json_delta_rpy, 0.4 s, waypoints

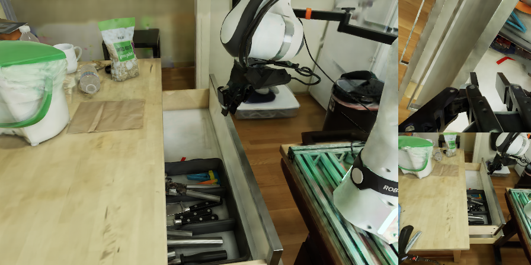R 270 -328 11, 23 -7 -97, 85 51 17, 29. Camera 422 370 459, -7 -80 -60, -100 9 0

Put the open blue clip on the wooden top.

{"arm": {"position": {"x": 62.1, "y": 54.4, "z": 6.0}, "rotation": {"roll": -1.9, "pitch": 11.0, "yaw": 27.0}}}
